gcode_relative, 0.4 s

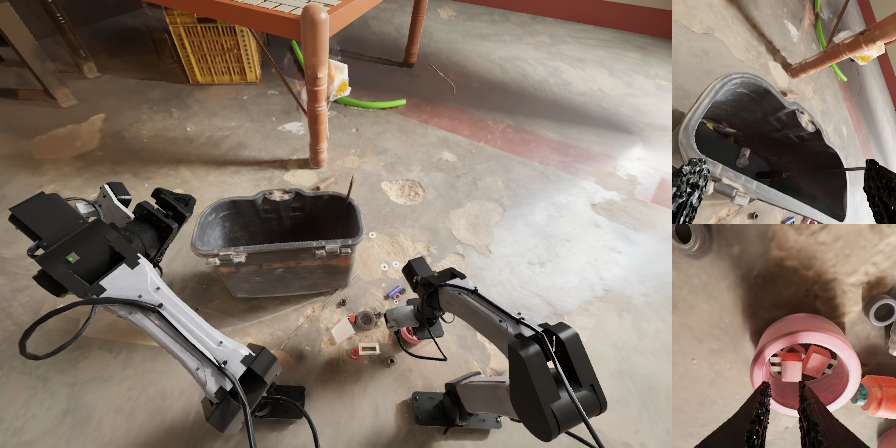R 178 -160 51, -4 -2 -100, 99 16 -4, 19. L 236 361 427, 87 -9 -49, 34 -62 71, 94. Camera -101 56 850, 62 2 -78, 4 -100 1

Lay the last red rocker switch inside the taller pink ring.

T1 G91 G1 X15.9 Y87.1 Z37.2 A-3.6 B-10.3 C5.4 S51.3
